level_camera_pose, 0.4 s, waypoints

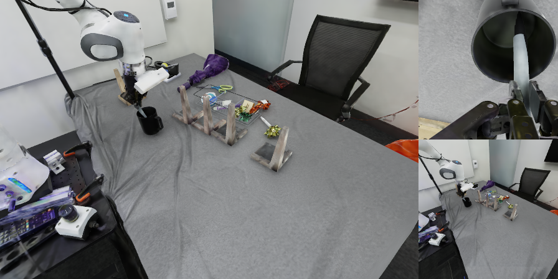R -323 471 745, -22 96 15, -57 0 -82, 14. Camera 611, -4 68 74, 100 6 0
R419618436478596515443500418014

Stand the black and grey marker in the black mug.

R421620438477596515444500417000
